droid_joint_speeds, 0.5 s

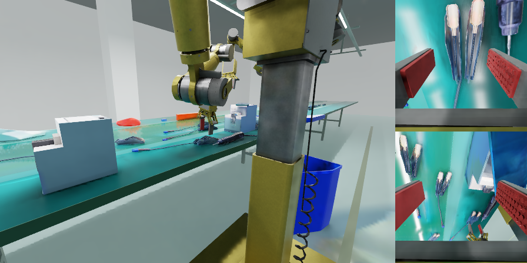R joints -32 75 -119 78 59 -122 -60, 505 -361 274, -12 25 -96, -98 -17 8, 82. L joints -103 -111 161 -95 0 112 29, 335 33 65, 13 -9 -99, -97 19 -15, 64. Camera -217 619 239, 71 -67 -22, -69 -72 0

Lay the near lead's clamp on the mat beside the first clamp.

[0.00, 0.00, 0.00, 0.00, 0.00, 0.00, 0.00, 0.00, -0.40, 0.03, -0.39, -0.25, -0.39, 0.49, 0.13, 0.08]
